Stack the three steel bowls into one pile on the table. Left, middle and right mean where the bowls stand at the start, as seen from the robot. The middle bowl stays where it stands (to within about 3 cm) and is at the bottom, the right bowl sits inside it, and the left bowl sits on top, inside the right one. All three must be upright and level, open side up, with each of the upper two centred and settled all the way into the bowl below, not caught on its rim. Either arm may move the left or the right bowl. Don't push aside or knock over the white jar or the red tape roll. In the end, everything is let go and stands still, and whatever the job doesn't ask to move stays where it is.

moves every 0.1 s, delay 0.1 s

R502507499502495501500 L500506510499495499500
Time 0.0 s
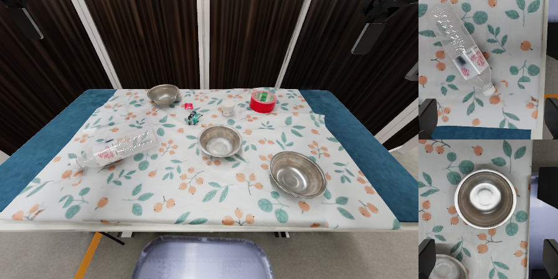C547 R560519301502600496497496400085e556431186 L434516308499600500498500400085e431431191

R504514498503490502500 L500511519498490498500
R506521497504486503494 L500519532497484497495
R507526495505484504494 L501525541495480495495
R506522495505487503500 L502523537495483495500
R505522494505486503500 L502525540494482495500
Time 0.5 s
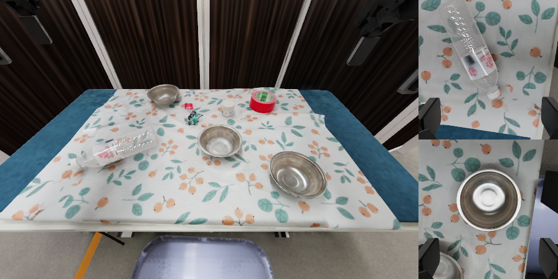C547 R562524301499600499510499400079e558432185 L433520316502600499513498401080e432428200

R505522495506484503500 L503526543494480495500
R504518495505486502500 L503521536495483496500
R504520495505486503494 L503523539495481496493
R504522495505485503494 L503525542495480495493
R504519496505487502500 L503521536496483496495
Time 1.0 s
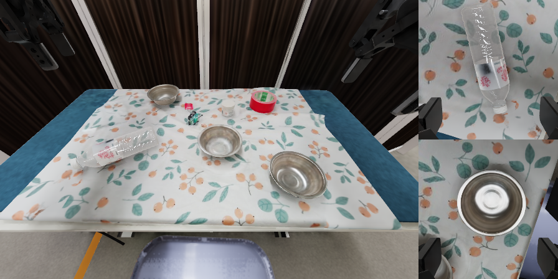C547 R563530300495600504525505403073e560433183 L433527328507600495534493406073e432424218

R504521495505486503500 L503524539495482495500
R504522495505485503500 L503526542495480495500
R503519496505487502500 L503522537496483496500
R503521495505486503494 L502524540496481496494
R503522495506484503494 L503526543495480495494
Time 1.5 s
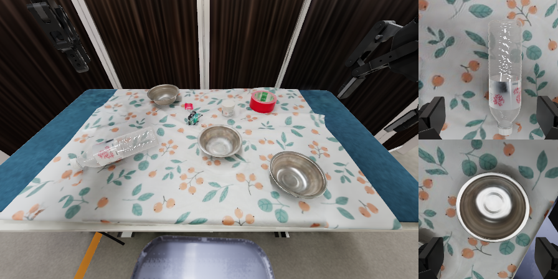C547 R565536300491599507538510408072e563433183 L433533338512599493550488415072e432424232

R502519496505486503500 L503522536496483495500
R503521496505486503500 L502524540496482495500
R503522496505485503500 L501526543496480495500
R502520497504487502500 L501522537496482496500
R503522496504486502493 L501525540496481496494
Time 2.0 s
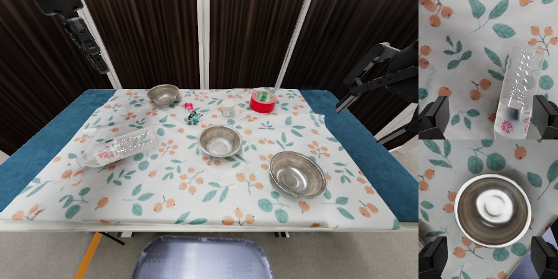C547 R567542298485598511551517416067e566434183 L434540350518598492567482428067e431427247

R503524497505485502493 L501527543496480495494
R503521497504487502500 L501523537496483496500
R504524497504486502500 L500525540496482495500
R504525497504484502500 L500527543496480495500
R503522498503487502500 L500523537496482496500
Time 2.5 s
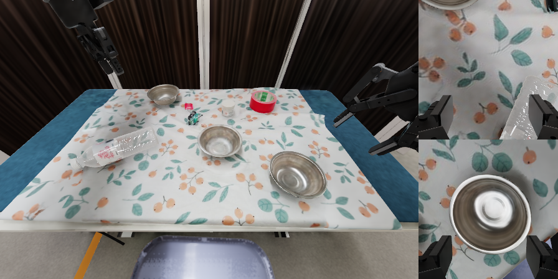C547 R569549297479597515564525427060e570433184 L434547363525597493580475446061e430432261

R504524497503486502494 L500526540496481496493
R505525497504485502494 L501528543496480495493
R504522497503487501500 L501523538497483496500
R505524497503486502500 L500526541496482496500
R505525497504485502500 L500527544496480496500
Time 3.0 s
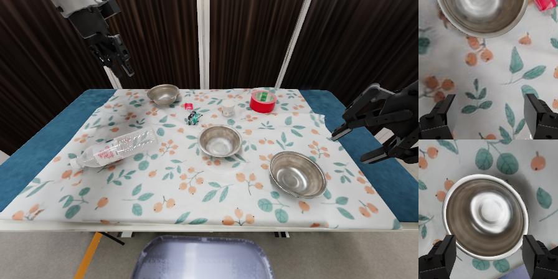C547 R571555296473595516573530439054e575432189 L434554375530595495589470465054e428439273

R504522497503487501500 L500524538496482496500
R505523497503487501494 L500525539496482496494
R504522497503487501494 L500525538497482496494
R504522497503487501500 L500523537497483496500
R504517498502491501500 L499519529498487497500
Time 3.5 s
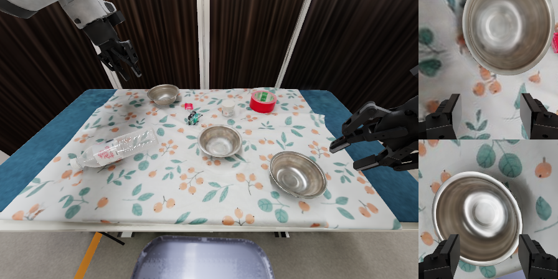C547 R572561295468593516580535452048e580431194 L434561386535594498593465485048e427447282

R504515499502492501500e513498518 L499517526498489497500
R504513500502493501500 L500515524498490497500
R504512501502493501500 L500514523498490498500
R504511500501493500500 L500514520498491498500
R504510500501494499500 L500513518498492498500
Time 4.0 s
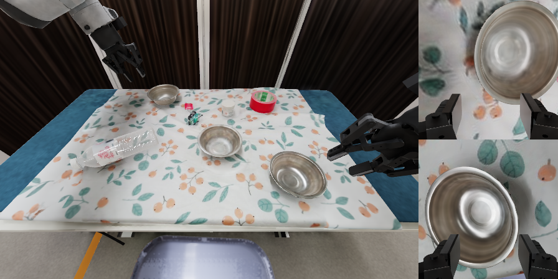C547 R573565295465592516582539459048e584432197 L434564392537593500593463495048e427452286

R504509500501495499500 L500512516498493498500
R504509500501495499500 L500512515498493498500
R504509500501495500500 L500511515498493498500
R504508500500496500500 L500511513498494498500
R504507501500497499500 L500509510499495498500
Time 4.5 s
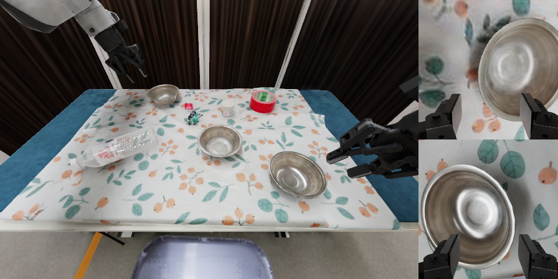C547 R573567294463592516584540464048e585432199 L434566396538593502593462501048e427455289

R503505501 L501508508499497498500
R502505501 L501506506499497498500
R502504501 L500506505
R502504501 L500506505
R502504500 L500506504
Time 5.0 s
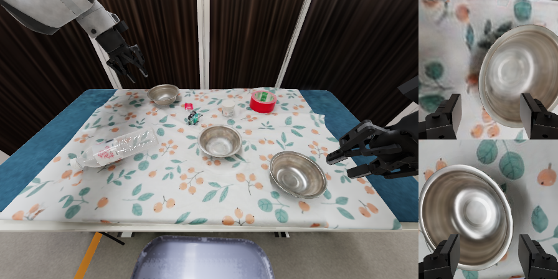C547 R574567295464592515585539465048e586431201 L434567398539592502592461503048e426456290

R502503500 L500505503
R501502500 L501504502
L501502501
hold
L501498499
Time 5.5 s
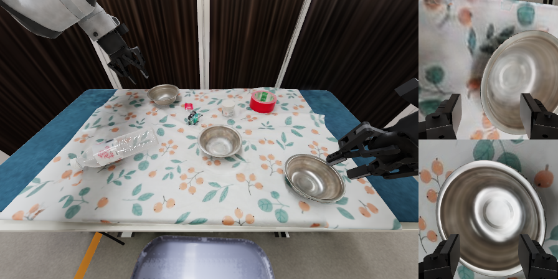C547 R574569295464592514586538465048e586431203 L434569399540592503592460505048e426458291

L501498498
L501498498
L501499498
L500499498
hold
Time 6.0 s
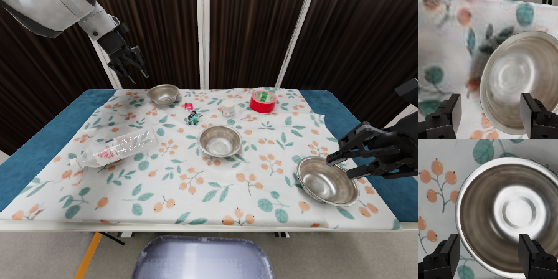C547 R574569295464592514586538465048e586431203 L434569399540592502592460505048e426458291

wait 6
R511502496
R522505492
R535508488
R544511485
R539510485
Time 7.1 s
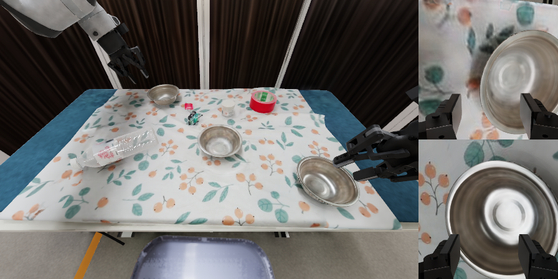C547 R579570294463592517585540465048e587431203 L434569399540592502592460505048e426458292

R535516485498498499500 L503512497
R531521486497497499500 L506525494
R517528490496497500500 L510537494
R506532497496498499500 L512546497
R498531501496498497500 L512545502
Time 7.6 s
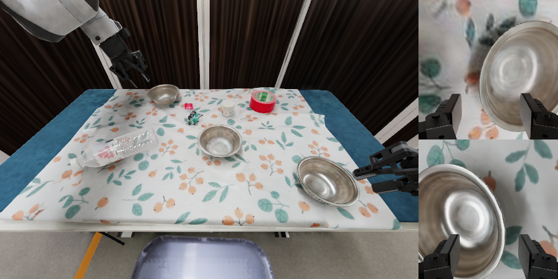C547 R590576290461590518584543465048e591432206 L435573396540592500591460506048e427459292

R495528502497498496500 L511541505503501501500
R497523502497498496500 L510533508504501501500
R498519501498498497500 L508527509504501501500
R501512500 L506518510504501500500
R502507500 L503513510504501500500
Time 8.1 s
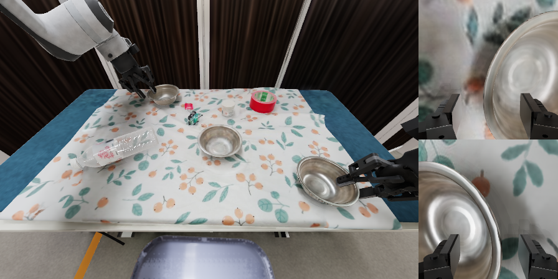C547 R587586291463592515585540466048e597434219 L439585395539592499592461507048e429463295

R503503500 L502509510504501500500
R502501500 L501508511504501500500
L501508511504501500500
L501508510504501500500
R501500500499500500460 L501507509504501500460
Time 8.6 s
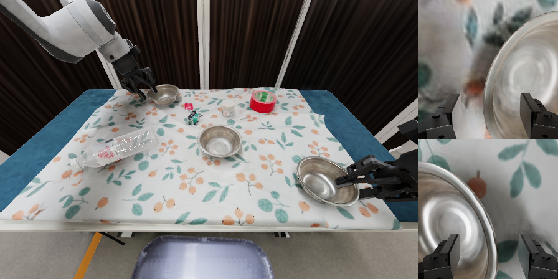C547 R587586291463592515585540466048e598434221 L439585395539592500592462506048e429464295

R501500500499500500460 L501506506502500499460
R501500499499500500460 L500503504501500499460
R501500499499500500466 L499501502501500499465
R500500498499500500475 L498499501500500500474
R500500499500500500485 L499498500500500500483
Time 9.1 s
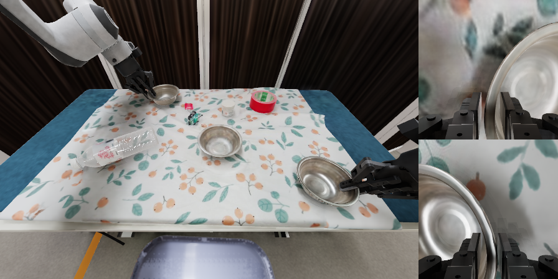C547 R588586291464592515585539466012e598434221 L440587397539592502592461505013e428466296

R499500499500500500491 L500499499500500500491
R500500498500500500493 L499501496499500501493
R500500499500500500493 L499501497499500501493
R499500499500500500493 L500499497499500501493
L500499497
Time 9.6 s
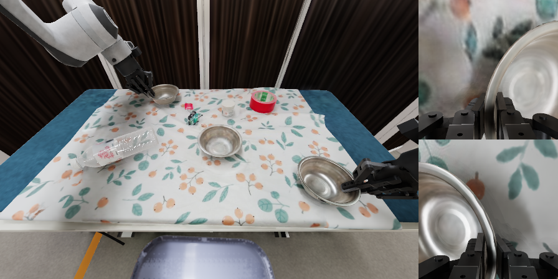C547 R588586291464592515585539466007e596434220 L440587398539592502592461505007e428465296

L500499497
L500499497
L500499497
R499491499 L500490497
R499481499 L500480497
R499466498 L500464497
R501456496 L500450496
R502449496 L499440494
R502445496e468502428 L498436491
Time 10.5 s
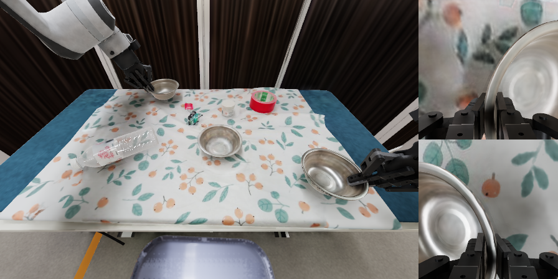C547 R587577291463592515586540468007e591431213 L440580399540592504592460504007e428463295

R502457499 L498453490
R501471502502503501493 L498472488
R499483503502503501493 L499489488
R498490502 L499498489497500501493
R498494501 L499500490
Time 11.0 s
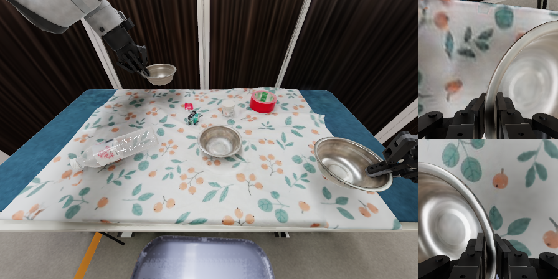C547 R588567290463592515585540466007e583431198 L440566399540592504592460504007e429456290

R499495501 L499498493
R500495501 L499496494
R501496501 L499495496
R501497501 L499495497
L499497498
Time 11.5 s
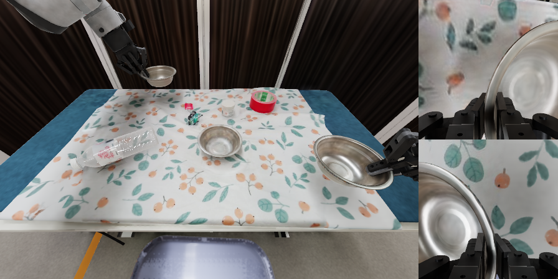C547 R588565291464592514585539465007e583432197 L440566397539592502592461505007e429455290

hold
hold
L501502501
L501502501
L501501502
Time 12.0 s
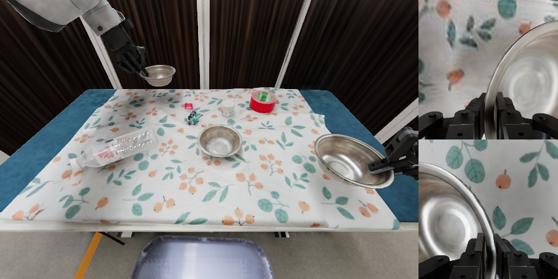C547 R587565291464592515585539465007e584432197 L440565397539592502592461505007e429455289

L500501502
L500501502
L500501502
L500501502
L500501502
L500501502
L500501502
L500501502
L500501502
L500501502
R487500506 L500501502
R475500513 L500501502
R462499520500500499493 L500501502
R455499525 L500501502
R453499528501501498493 L500501502
R465500522
R467501521
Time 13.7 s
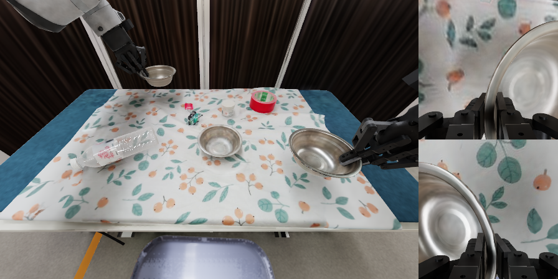C547 R572564297464593512587538467007e585431202 L440566397539592502592461505007e429455289

R467501522501503498493
R462501524501503498493
R469501520501503498493
R468501521501502498493
R467501523501503498493
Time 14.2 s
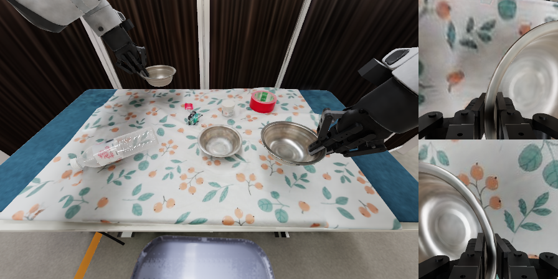C547 R559564303466593511587536467007e584429210 L440566397539592502592461505007e429455289

R463500527501503498493
R471500524501502498493
R471500526501502497493
R470500527501503497493
R465499530501503497493
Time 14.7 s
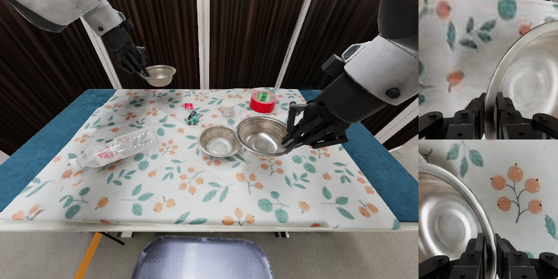C547 R546564309466593511587536467007e582427220 L440566397539592502592461505007e429455289

R472499526501503497493
R471500527501503497493
R471501527501503497493
R470501528502503497493
R474501527502503497493
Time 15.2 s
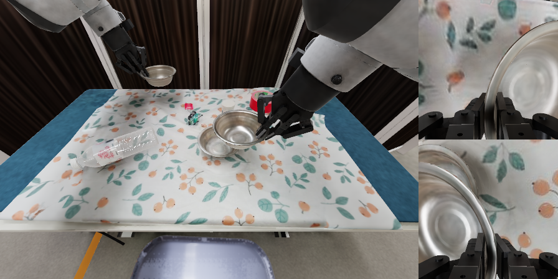C547 R533563315467594510588535467007e575426229 L440566397539592502592461505007e429455289

R482507524502503497493
R490512520502503497493
R496514518502502497493
R500514516503501496493
R502511516503500496493
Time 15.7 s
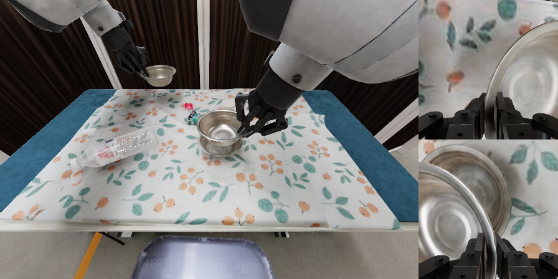C547 R524567319467594509587534464007e563426238 L440566397539592502592461505007e429455289

R503509515504500496493
R503508514503500497493
R503508512503500497493
R502508511
R503506510
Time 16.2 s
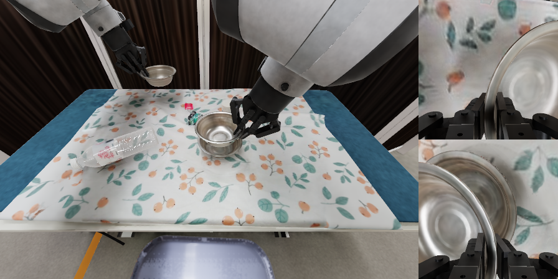C547 R523570321469594511587533464007e552426240 L440566397539592502592461505007e429455289

R503504509
R503502507
R503500506
R503500505
R502499505
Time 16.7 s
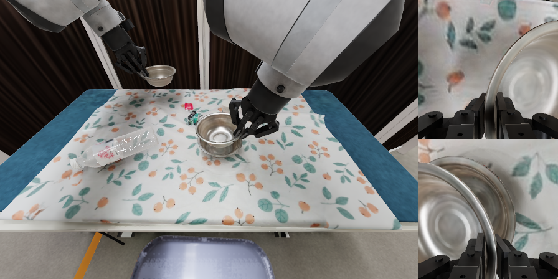C547 R523571322471595512588531465007e544427241 L440566397539592502592461505007e429455289

R502500504
R502500503
R502500502
R502500501
hold
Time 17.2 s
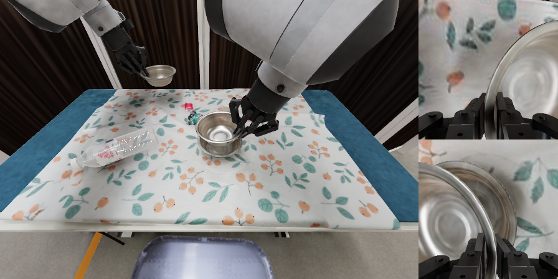C547 R523571323471595512588531465007e542427241 L440566397539592502592461505007e429455289

hold
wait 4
R501508499
R502516500
R503521500
R505524501499499498493
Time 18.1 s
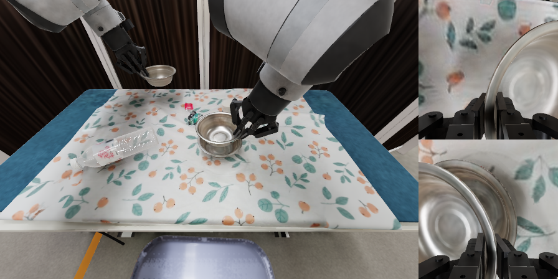C547 R523573323468594513587534465007e540428241 L440566397539592502592461505007e429455289

R504523502499499497493
R504521502499500497493
R504515503
R503510502
R502506502500500498538
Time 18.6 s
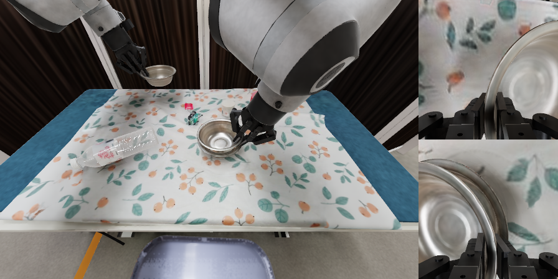C547 R524579323469594512588533465007e529432244 L440566397539592502592461505007e429455289

R501503501500500499538
R501503501500500499535
R502503500499500499526
R502503499499500499518
R502502499499500499509
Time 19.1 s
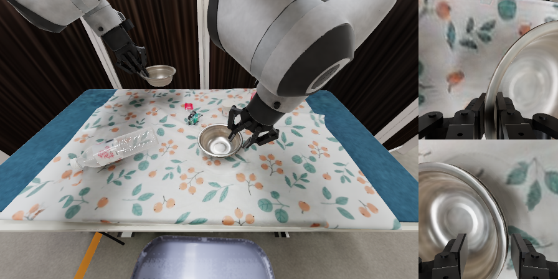C547 R524579323470594512588533465041e528433245 L440566397539592502592461505007e429455289

hold
hold
hold
hold
hold
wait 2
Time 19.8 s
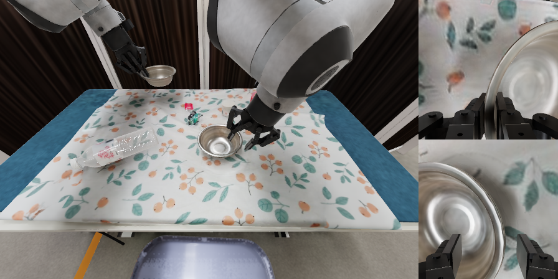C547 R524580323470595512588532465045e528433245 L440566397539592502592461505007e429455289

R504488498 L508499490
R508477497 L516499481
R514467497501501501508 L524498469
R517461494502502503508 L530495461500500501493
R517462489502502505505 L533492457
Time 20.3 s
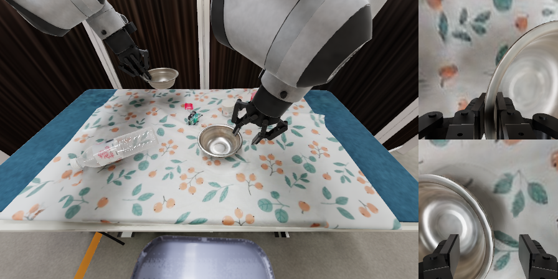C547 R531573326476597510591526466054e538430243 L445568392538592501592462504007e430452287

R516464486501502508510e630486470 L534490454
R516464487502502509510e614493462 L533489453500498501493
R519460492504502509507e594497454 L532490452
R510466496506502509500 L522491464500497501493
R508468495504502508511 L522491464499497501493
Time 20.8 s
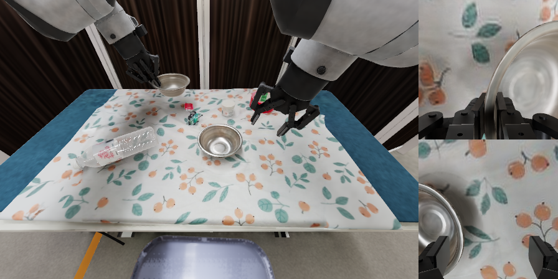C547 R543563324475596509590526465064e566426235 L457567378537593501593463502007e435444279

R508471493502501506511 L523492464499497501493
R513470492501500504507 L527492460499497501493
R508477494502500504500 L522493469500497501493
R511474495502500504510 L524492467500496501493
R513472496502500504510 L525492465500496501493
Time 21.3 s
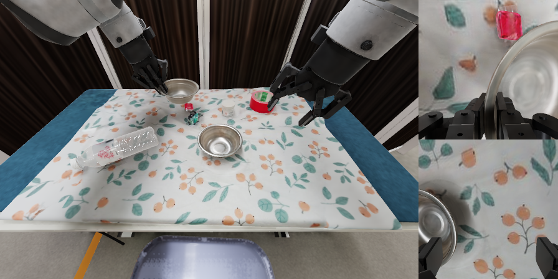C547 R550555323473596511589529464078e577426224 L465566368535594501594465502007e438438271

R517468496501499504507 L528492461500496501493
R510473498502499504500 L531492457499497501493
R502480499502500503500 L532491456499497500493
R494488499502499503500 L532491456500496500493
R490493498 L522492468500496500493
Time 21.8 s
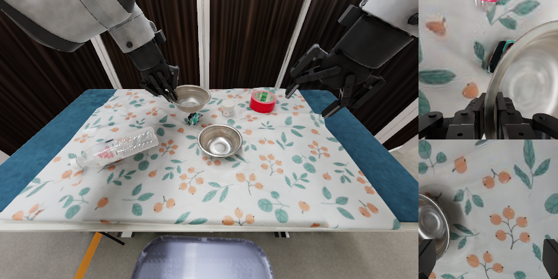C547 R557549323472595511588530463085e581427217 L475566356534594501594466502007e440434265

R489495498 L522492468500496501493
R490496498 L523492467500496501493
R491496498 L528493463500497501493
R493497498 L522493470500497500493
R495499498 L523493468500497500493
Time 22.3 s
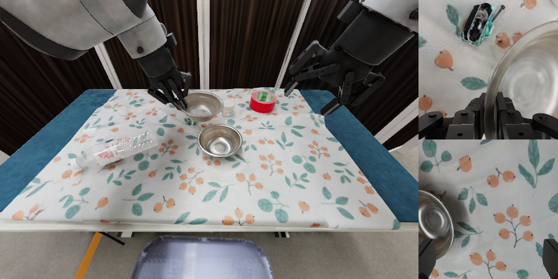C547 R556548323471595511588531465085e582428216 L484565344533595501595467502007e442431258

R496500498 L523493469500496500493
R497501499 L523494468499496500493
L522494471499496500493
L517500477500497500493
R501501502 L512505483500497500493
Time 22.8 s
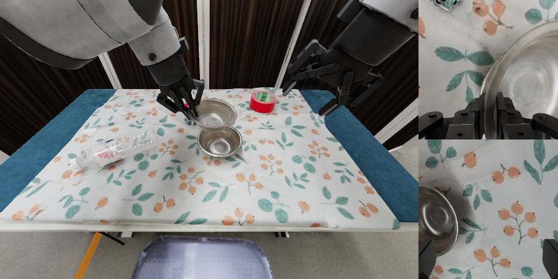C547 R554547322470595511588532465085e583428214 L493565333532595501595468502007e444429252

R502501502 L509508488500497500493
R502501502 L507509491499497499493
R502501502 L508509493499497499493
R502500502 L508509495499497499493
R501500502 L508510496
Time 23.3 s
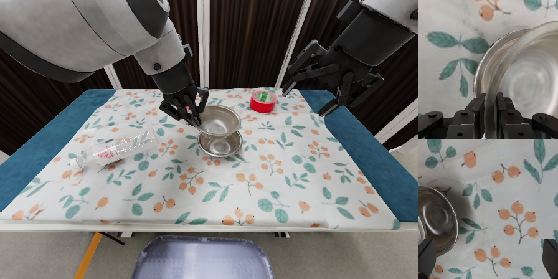C547 R554548322470595511588532465085e583428215 L494567330531595501595469503007e445429251

R501500502 L508511496
R501500502 L508510497
R501500502 L507508498
R501500502 L506505499
R501500502 L506504500
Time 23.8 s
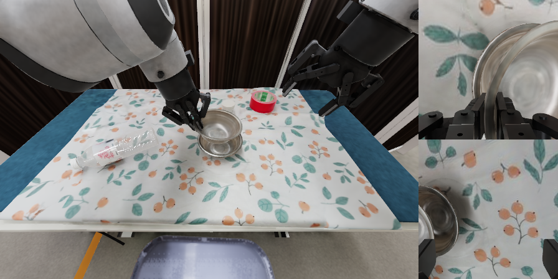C547 R554548322470595511588532465085e583428215 L495570328531595501595469505007e446430253

R501500502 L505502500
L505502500
L505502501
L503502501
L502501502
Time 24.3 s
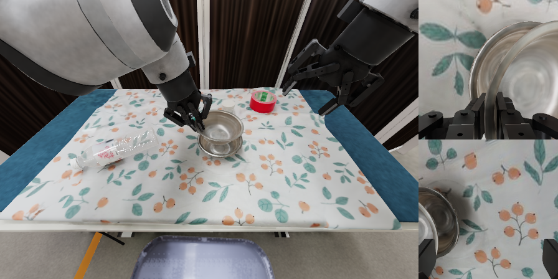C547 R554547322470595512588532465085e583428215 L496570328532595501595468505007e446430253

L500500503
L500499503
L500499503
hold
hold
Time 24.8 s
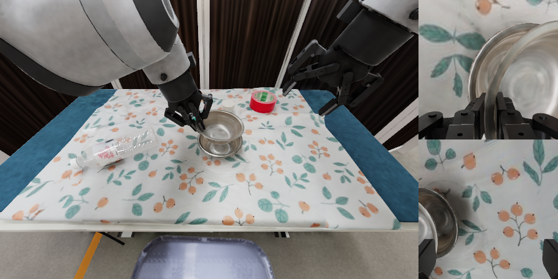C547 R555548322470595512588532465085e583428215 L496571328532595502595468505007e446430254

hold
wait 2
L500508499
L501516499
L501521499
L501523500
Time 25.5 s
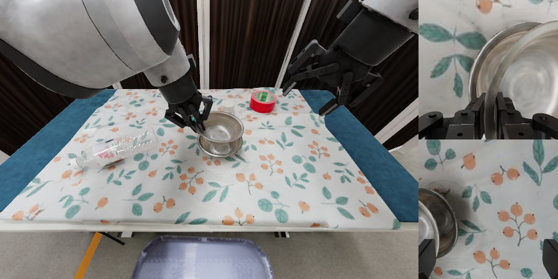C547 R555548322470595512588532465085e583428215 L496573328532595501595468505007e447431256

L502520501
L503517502
L504510502
L504505502
L503501502502500500538
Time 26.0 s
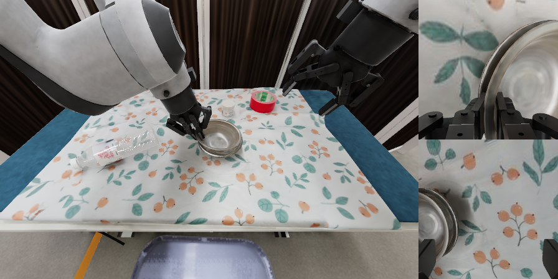C547 R555548322470595512588532465085e583428215 L496579328532595500595468505007e449433260

L503500501501500500538
L503500500501500500536
L501501499501500500527
L500502499500499500519
L498502499500499501510
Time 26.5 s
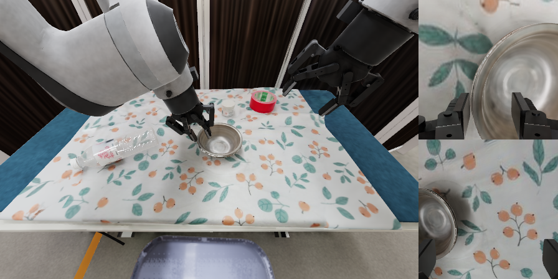C547 R555548322470595512588532465085e583428215 L497579328532595502595468505044e449434261

L497501500
L497500500
L498499500
hold
hold
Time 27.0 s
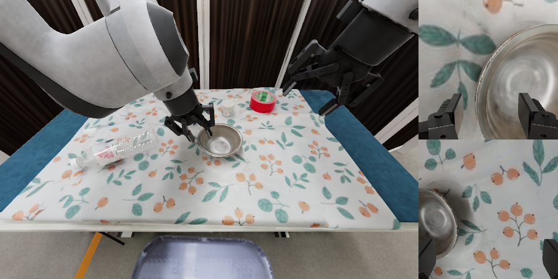C547 R555548322470595512588532465085e583428215 L497580328532595502595468505045e449434261

L500499499
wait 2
L496487499
L492476498
L486459498500500500517
L481444497499501499517
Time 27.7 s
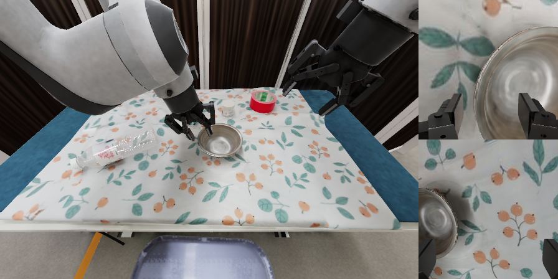C547 R555548322470595512588532465085e583428215 L496577329530595503595469505048e447432257

L478434495498501499537
L476430493498500499528
L481448491498500499520
L487467488498500499511
L493486487
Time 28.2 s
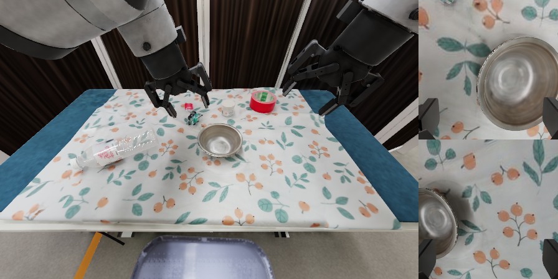C547 R555548322470595512588532465085e583428215 L490557331531595504595469505085e441426244

L496496489497501499500
L498499491497501499500
L499498493497501499500
L499497495
L500496497
